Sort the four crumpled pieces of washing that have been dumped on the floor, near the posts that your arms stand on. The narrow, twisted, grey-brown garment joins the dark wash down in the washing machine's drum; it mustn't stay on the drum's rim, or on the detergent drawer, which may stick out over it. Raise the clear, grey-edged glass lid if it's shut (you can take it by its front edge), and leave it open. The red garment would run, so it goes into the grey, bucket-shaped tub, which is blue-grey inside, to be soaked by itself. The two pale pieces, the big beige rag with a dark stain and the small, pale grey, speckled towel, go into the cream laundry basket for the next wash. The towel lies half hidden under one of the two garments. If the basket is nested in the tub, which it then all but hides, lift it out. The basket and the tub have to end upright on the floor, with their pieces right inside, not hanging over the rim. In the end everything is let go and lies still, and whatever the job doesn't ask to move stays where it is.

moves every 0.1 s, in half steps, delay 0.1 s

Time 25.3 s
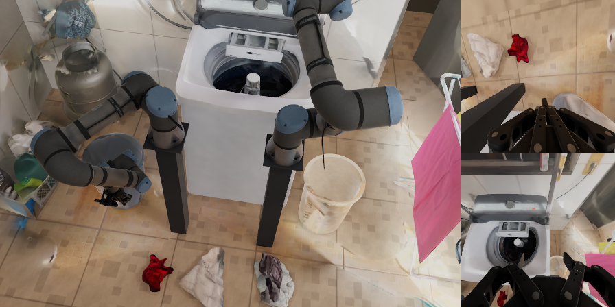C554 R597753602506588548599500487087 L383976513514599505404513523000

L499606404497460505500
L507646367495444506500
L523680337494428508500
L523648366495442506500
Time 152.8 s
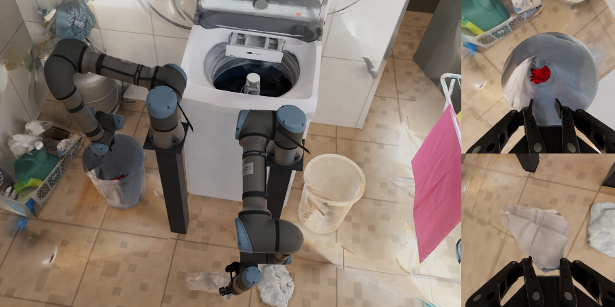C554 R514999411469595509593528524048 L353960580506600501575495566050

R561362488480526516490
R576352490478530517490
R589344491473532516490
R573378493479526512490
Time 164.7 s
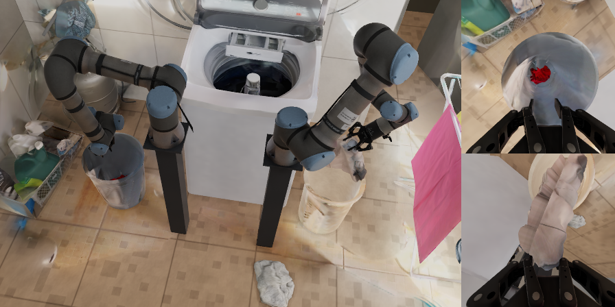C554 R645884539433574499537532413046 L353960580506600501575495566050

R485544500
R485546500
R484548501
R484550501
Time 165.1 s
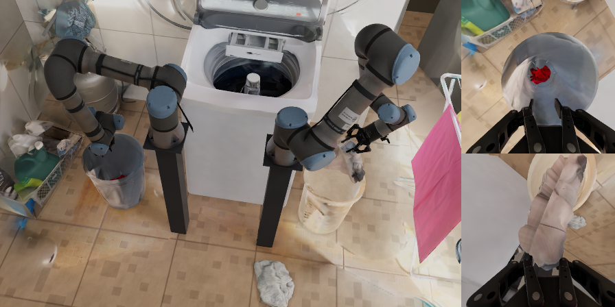C554 R644889540433574499537532413046 L353960580506600501575495566050

R485546500
R487546500
R487548500
R489548499
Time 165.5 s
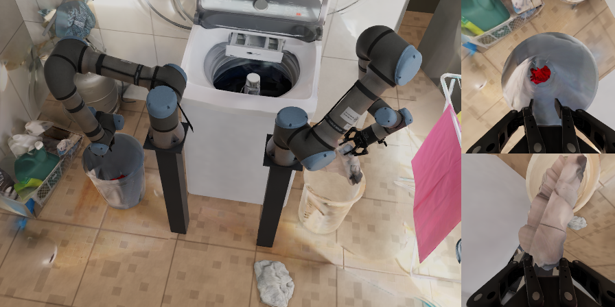C554 R643894540433574499537532413046 L353960580506600501575495566050

R489550499
R491550498
R491552498
R491552498
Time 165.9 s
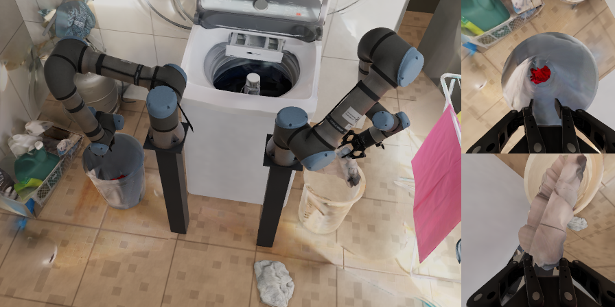C554 R642900540433574499537532413046 L353960580506600501575495566050

R494550500
R498550501
R500550500
R504550501
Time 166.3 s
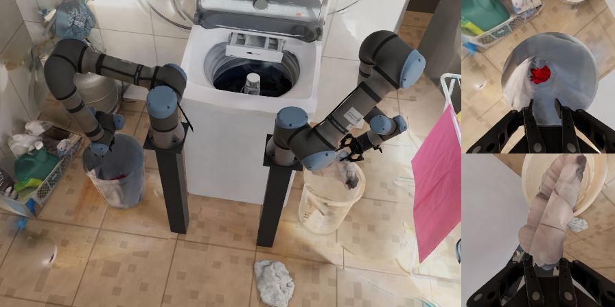C554 R641906540433574499537532413046 L353960580506600501575495566050

R506550500
R508550500
R508552500
R508552498
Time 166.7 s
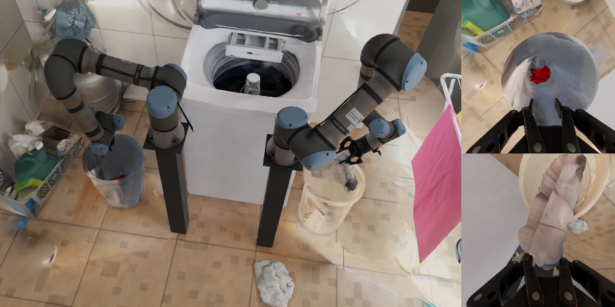C554 R642911540433574499537532413046 L353960580506600501575495566050

R508550498
R512548499
R514546498
R518546499
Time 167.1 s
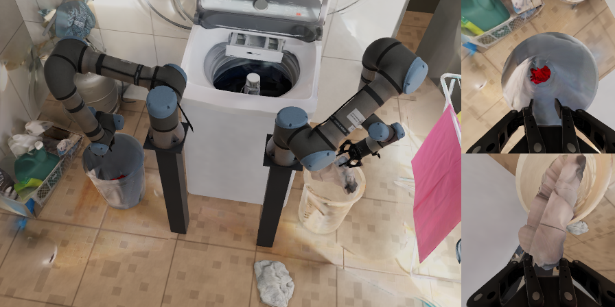C554 R643917540433574499537532413046 L353960580506600501575495566050

R518546499
R520548498
R520548498
R520548498
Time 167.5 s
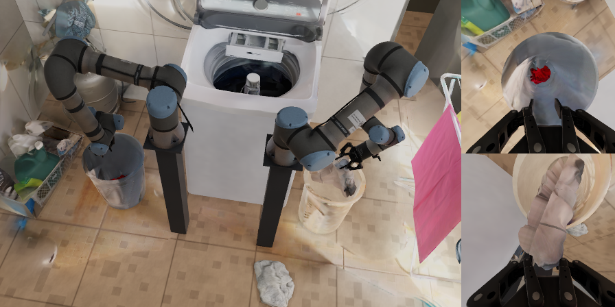C554 R645922540433574499537532413046 L353960580506600501575495566050

R518544499
R514546498
R510546499
R508548498
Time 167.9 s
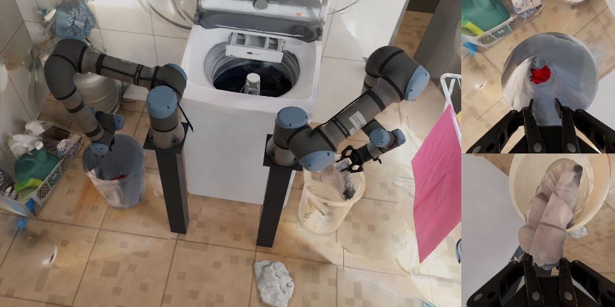C554 R648928540433574499537532413046 L353960580506600501575495566050

R504550499
R503548497
R501546498
R499542498
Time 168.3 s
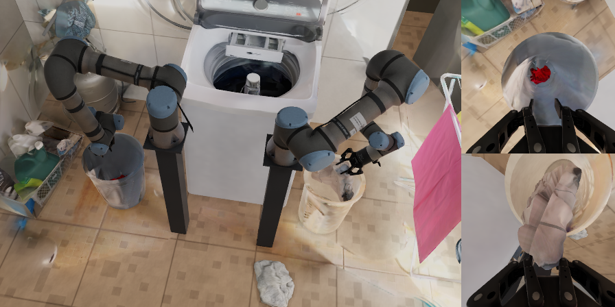C554 R648933540433574499537532413046 L353960580506600501575495566050

R498540499
R496536499
R496532499
R496530499
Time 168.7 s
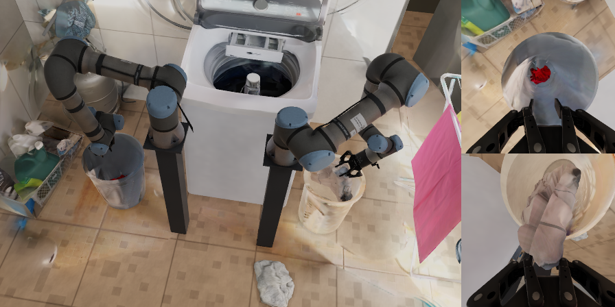C554 R648938540433574499537532413046 L353960580506600501575495566050

R496526499
R496524499
R494522500
R494520500
